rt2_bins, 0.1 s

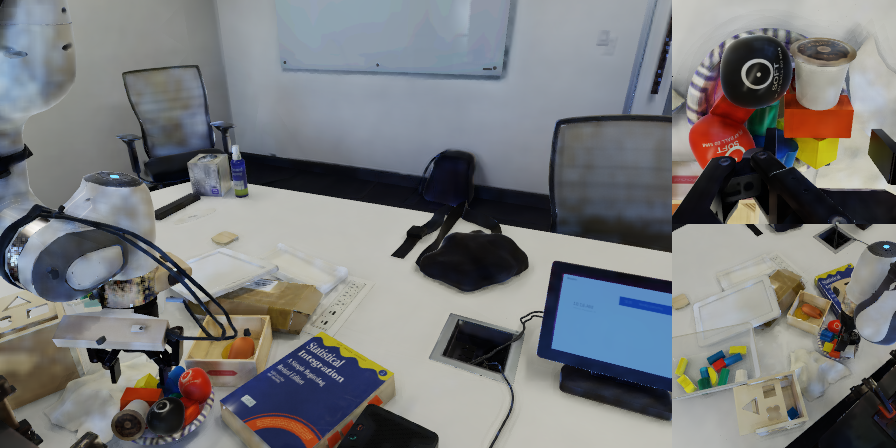R 364 10 99, -6 11 -99, -50 86 12, 70. Camera 38 -536 631, 79 43 -44, 46 -89 -3

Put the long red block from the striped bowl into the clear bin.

0 128 128 126 128 128 128 52
